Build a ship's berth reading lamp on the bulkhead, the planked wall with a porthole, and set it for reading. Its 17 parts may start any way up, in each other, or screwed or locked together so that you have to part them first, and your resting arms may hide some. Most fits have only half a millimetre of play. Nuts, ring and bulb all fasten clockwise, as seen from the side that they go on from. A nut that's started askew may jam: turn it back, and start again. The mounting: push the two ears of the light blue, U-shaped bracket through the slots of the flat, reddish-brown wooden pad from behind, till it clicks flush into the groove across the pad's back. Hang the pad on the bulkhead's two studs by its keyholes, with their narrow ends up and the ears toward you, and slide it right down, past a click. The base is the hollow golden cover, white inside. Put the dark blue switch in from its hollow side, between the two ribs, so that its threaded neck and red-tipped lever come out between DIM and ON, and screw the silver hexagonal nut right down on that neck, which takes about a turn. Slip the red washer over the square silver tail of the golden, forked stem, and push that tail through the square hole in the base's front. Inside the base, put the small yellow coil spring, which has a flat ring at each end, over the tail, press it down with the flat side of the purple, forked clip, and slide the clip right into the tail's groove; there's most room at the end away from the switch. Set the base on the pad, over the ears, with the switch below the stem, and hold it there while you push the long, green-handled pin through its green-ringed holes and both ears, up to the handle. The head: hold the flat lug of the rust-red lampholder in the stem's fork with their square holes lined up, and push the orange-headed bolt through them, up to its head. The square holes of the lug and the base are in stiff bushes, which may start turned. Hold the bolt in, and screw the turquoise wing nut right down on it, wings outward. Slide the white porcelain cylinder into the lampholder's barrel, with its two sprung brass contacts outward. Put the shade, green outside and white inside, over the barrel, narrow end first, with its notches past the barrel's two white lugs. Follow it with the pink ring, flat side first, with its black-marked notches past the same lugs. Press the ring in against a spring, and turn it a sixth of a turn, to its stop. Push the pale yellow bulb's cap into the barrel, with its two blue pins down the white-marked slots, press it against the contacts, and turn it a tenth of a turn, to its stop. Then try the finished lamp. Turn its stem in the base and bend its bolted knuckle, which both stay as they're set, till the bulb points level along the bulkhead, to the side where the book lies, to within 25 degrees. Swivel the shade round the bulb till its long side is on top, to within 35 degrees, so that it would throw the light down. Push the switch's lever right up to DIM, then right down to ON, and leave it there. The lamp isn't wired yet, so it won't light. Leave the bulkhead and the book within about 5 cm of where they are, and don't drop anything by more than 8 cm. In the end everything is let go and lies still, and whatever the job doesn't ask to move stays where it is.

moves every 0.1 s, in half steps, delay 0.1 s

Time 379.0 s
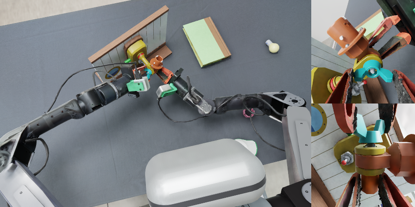C574 R502713346424491564533410527017 L493708337570543557513572431043

L512500501556534543490
L513498499556536543490
L513498499556536543490
L512498501554534543490
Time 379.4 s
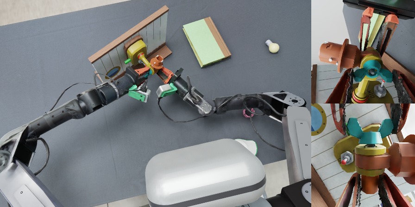C574 R502713346424491565533410527017 L493708338570543558475590464043

L513498499554534543490
L513500499556536543490
L511500498556536543490
L511502498554534543490
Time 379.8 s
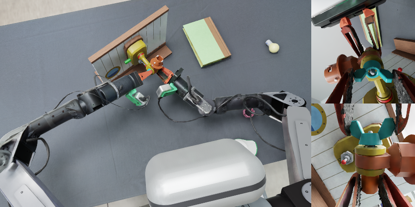C574 R502713346424491565533410527017 L494708338570542558438576518043

L510502500554534543490
L511502498554534543490
L508504500554534543490
L510504500554534543490
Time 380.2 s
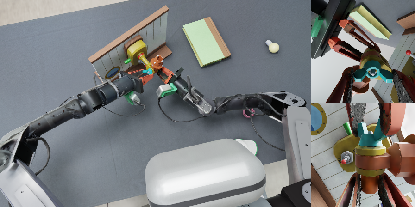C574 R502713346424491565533410527017 L494708338570542558429535560043

L508504502554534543490
L508504500529520525490
L506504499505504505490
L506502499
